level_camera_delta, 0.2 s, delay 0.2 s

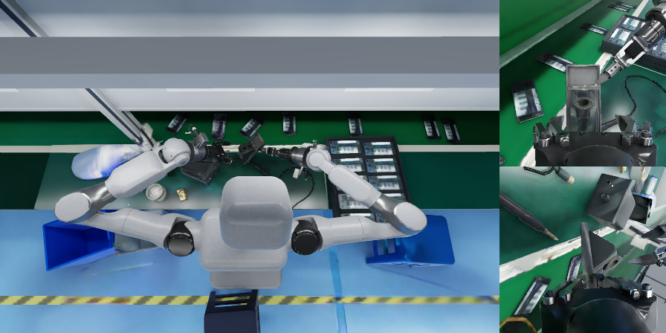R 47 1023 433, -77 52 38, -62 -75 -22, 11. L -62 989 408, 69 66 28, 46 -10 -88, 77. Camera 1188, 0 95 32, 100 0 0

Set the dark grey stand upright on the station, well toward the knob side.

R499497501500500501489 L500500500500500500499
